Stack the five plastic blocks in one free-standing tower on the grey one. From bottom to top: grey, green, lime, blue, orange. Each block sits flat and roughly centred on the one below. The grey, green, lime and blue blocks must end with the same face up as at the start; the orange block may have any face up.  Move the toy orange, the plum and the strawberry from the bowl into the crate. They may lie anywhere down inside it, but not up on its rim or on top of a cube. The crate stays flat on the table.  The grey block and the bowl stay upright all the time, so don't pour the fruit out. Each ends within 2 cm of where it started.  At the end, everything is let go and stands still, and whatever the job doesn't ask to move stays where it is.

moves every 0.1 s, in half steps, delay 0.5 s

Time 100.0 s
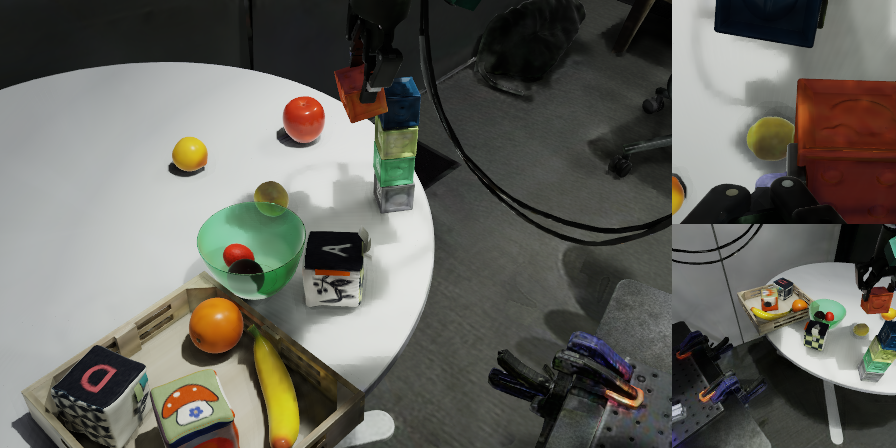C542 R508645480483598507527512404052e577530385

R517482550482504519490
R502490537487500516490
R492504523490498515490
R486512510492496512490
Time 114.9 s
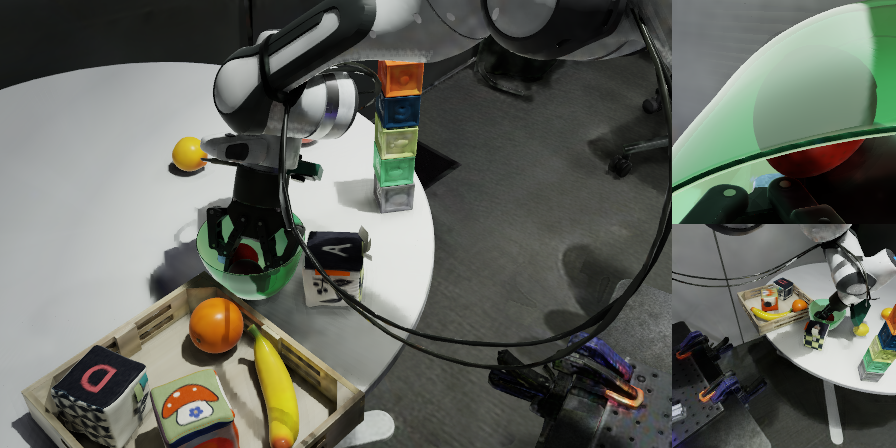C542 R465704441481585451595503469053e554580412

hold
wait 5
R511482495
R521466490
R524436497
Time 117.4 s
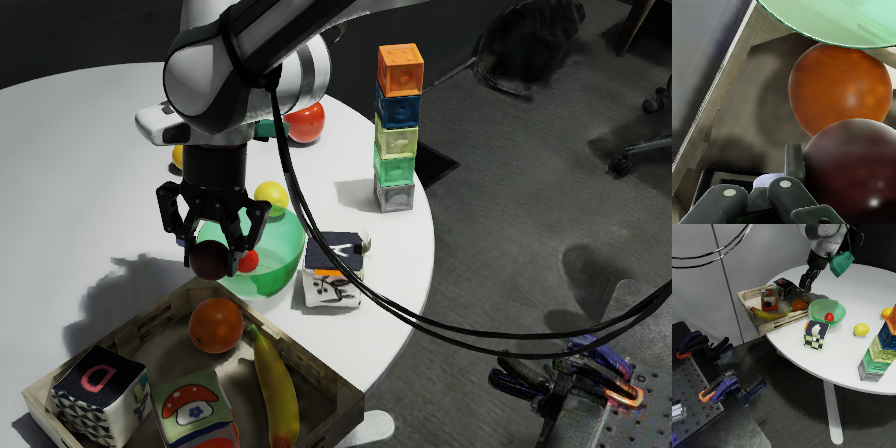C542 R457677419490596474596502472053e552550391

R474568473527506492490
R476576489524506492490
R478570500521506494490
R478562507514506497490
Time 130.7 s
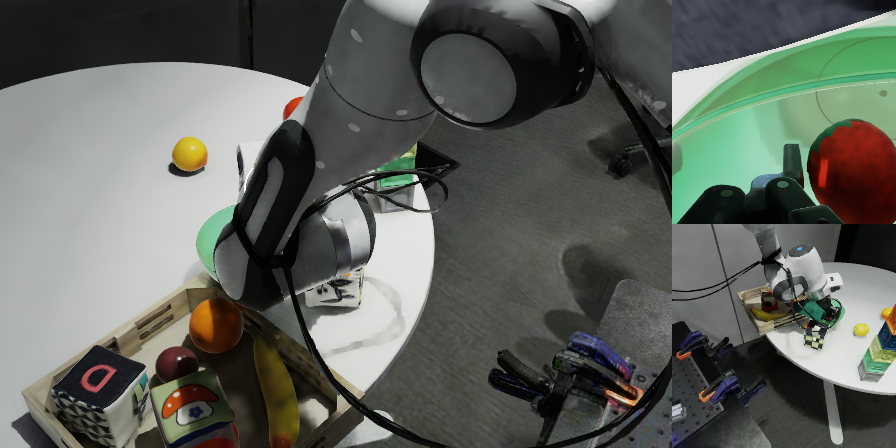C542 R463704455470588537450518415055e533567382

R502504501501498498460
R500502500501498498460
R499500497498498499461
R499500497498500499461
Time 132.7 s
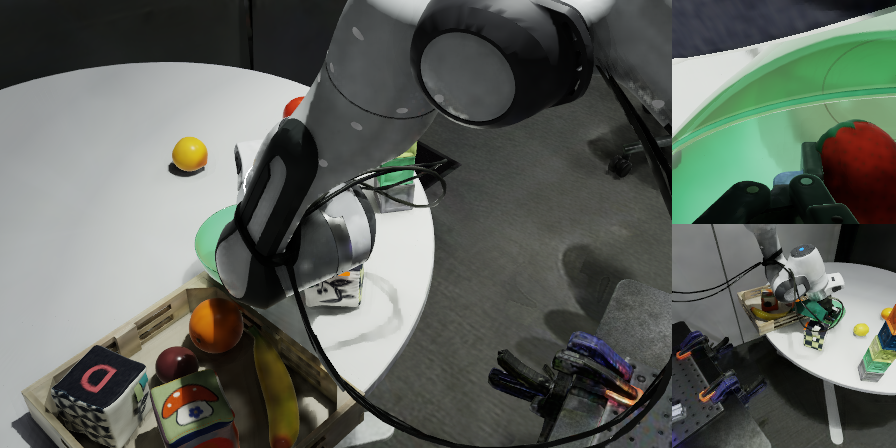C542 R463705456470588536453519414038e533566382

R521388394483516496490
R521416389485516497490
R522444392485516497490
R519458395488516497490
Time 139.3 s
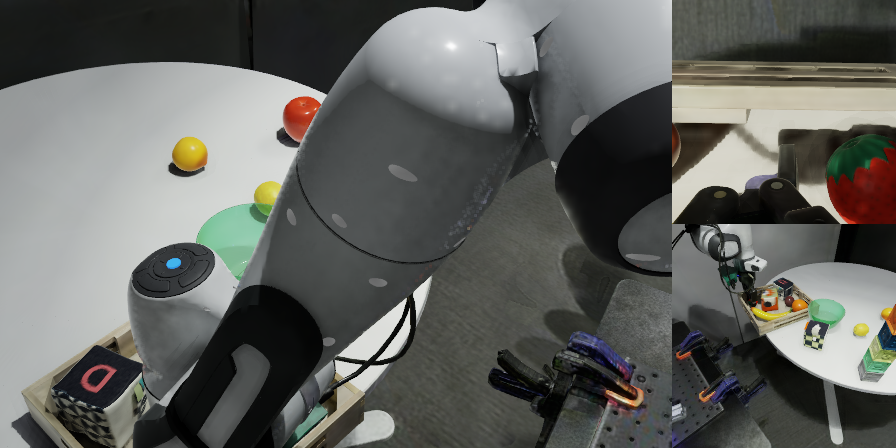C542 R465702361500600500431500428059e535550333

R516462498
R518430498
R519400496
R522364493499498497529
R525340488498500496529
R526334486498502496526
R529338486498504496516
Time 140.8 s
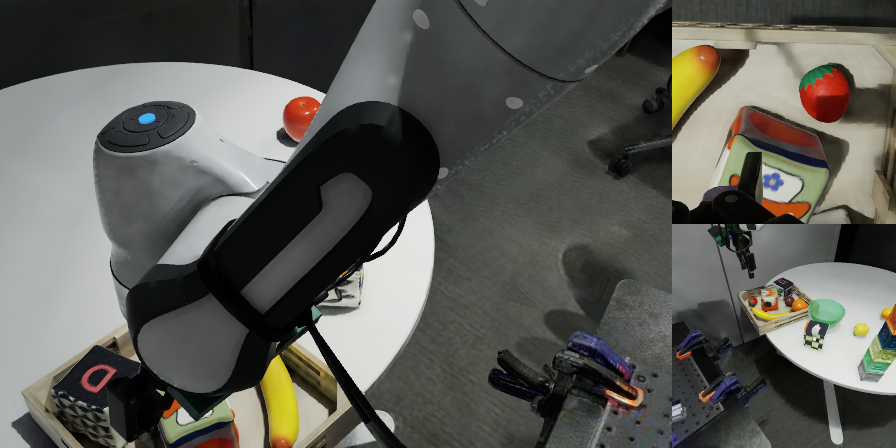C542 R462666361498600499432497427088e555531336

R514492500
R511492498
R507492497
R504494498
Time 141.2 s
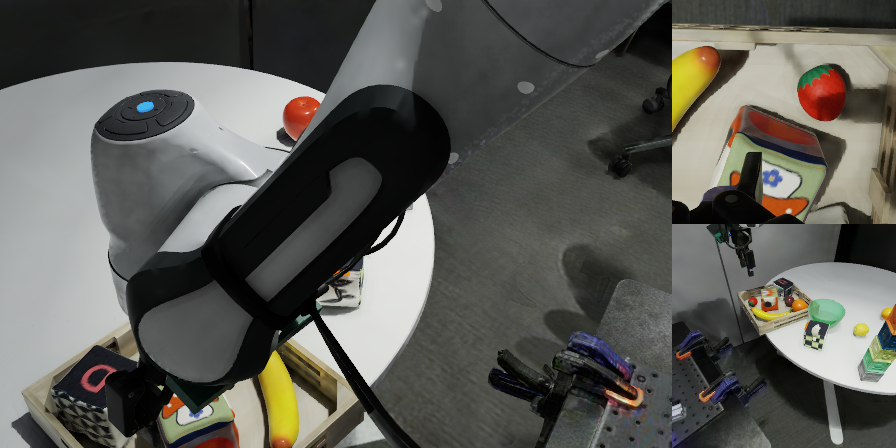C542 R463666361498600499432498427088e556530337

R501496498
hold
hold
hold
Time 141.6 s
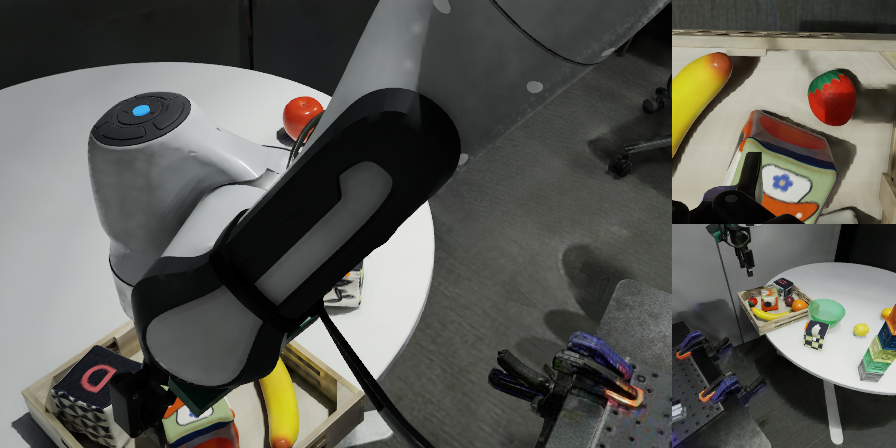C542 R464665361500600500431501428088e557529337

hold
hold
hold
hold
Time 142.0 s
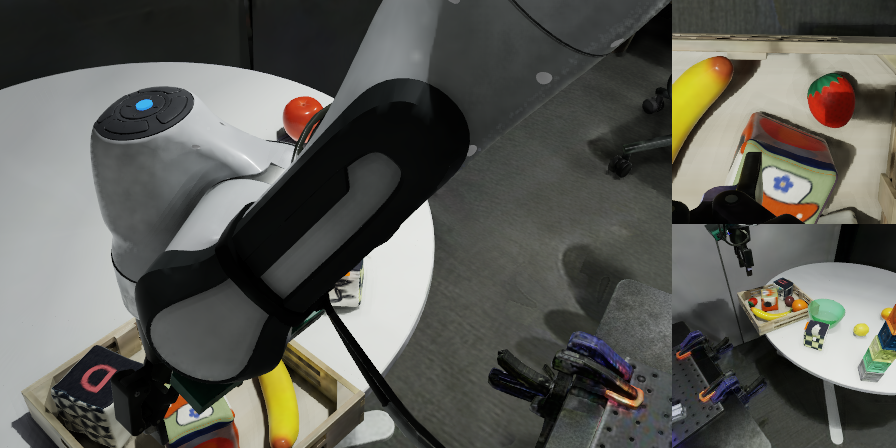C542 R465664361500600500431500428088e558529337

hold
hold
hold
hold
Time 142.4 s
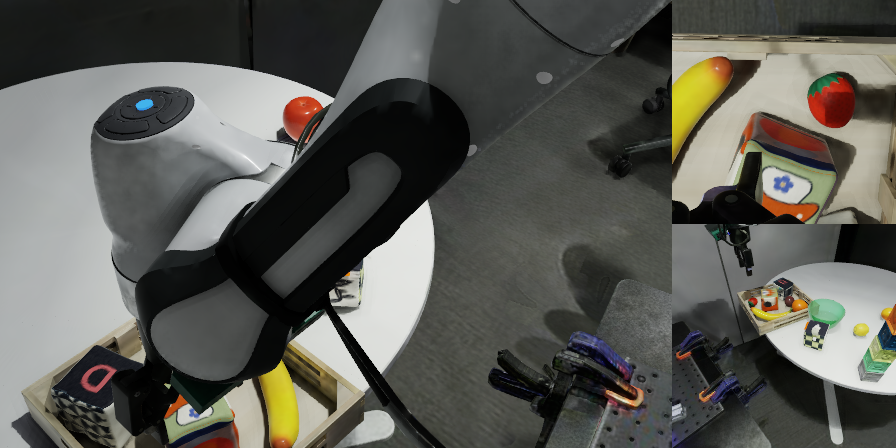C542 R465664361500600500431500428088e558529337

hold
hold
hold
hold
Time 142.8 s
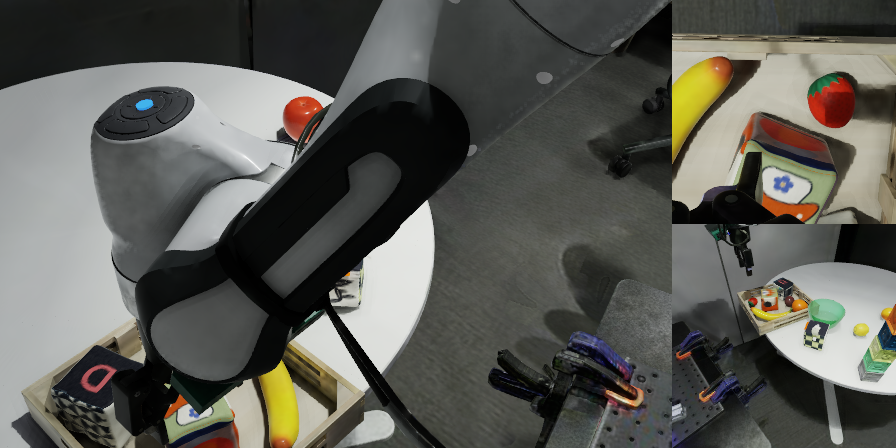C542 R465664361500600500431500428088e558529337

done
